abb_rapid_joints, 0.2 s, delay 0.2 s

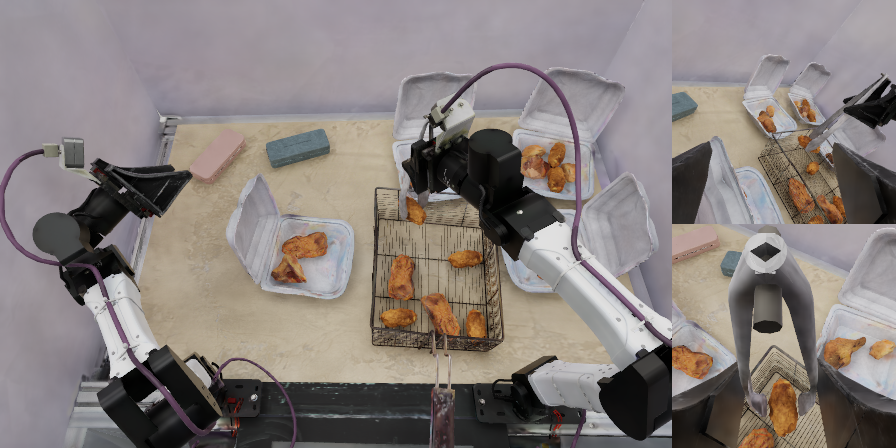R joints 29 73 66 -9 -3 0, 362 -94 317, 81 52 -28, 53 -85 -1, 50. L joints 39 61 43 46 74 -63, 292 316 377, 80 -59 13, -54 -62 57, 87. Camera -157 3 986, 50 6 -87, 3 -100 -5
T_ROB_R: MoveAbsJ [28.7,72.7,66.5,-9.1,-3.2,-0.2], vmax, fine, tool0;
T_ROB_R: g_MoveTo 50.4;
T_ROB_L: MoveAbsJ [39.0,60.7,43.3,45.8,73.9,-62.6], vmax, fine, tool0;
T_ROB_L: g_MoveTo 86.8;

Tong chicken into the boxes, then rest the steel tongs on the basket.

T_ROB_R: MoveAbsJ [27.8,71.4,68.2,-10.3,-4.7,-0.6], vmax, fine, tool0;
T_ROB_R: g_MoveTo 25.5;
T_ROB_L: g_MoveTo 88.0;
